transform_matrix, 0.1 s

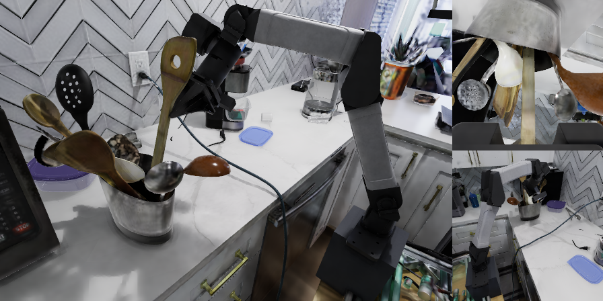R 358 339 298, -1 75 -66, -96 -20 -21, 16. Camera -6 583 474, 57 -64 -52, -72 -69 6
matrix: 0.288 -0.958 -0.011 0.358 -0.627 -0.197 0.754 0.339 -0.724 -0.210 -0.657 0.298; gripper: 0.016

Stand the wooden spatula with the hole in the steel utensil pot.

matrix: 0.252 -0.967 -0.043 0.367 -0.662 -0.204 0.722 0.343 -0.706 -0.153 -0.691 0.265; gripper: 0.000
